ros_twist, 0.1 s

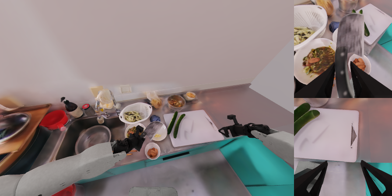R 484 -529 351, 49 12 -86, 23 -97 0, 89. L 414 102 351, 55 -44 -71, -55 -83 9, 39. Base. Camera 153 61 998, 72 1 -69, 1 -100 0

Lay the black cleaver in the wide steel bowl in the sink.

right_twist: {linear: {x: 0.000, y: 0.000, z: 0.000}, angular: {x: 0.00, y: 0.00, z: 0.00}}
right_gripper: {position: 0.089}
left_twist: {linear: {x: -0.010, y: 0.196, z: -0.027}, angular: {x: 0.25, y: -0.01, z: 0.06}}
left_gripper: {position: 0.000}
cmd_vel: {linear: {x: 0.000, y: 0.000}, angular: {z: 0.00}}
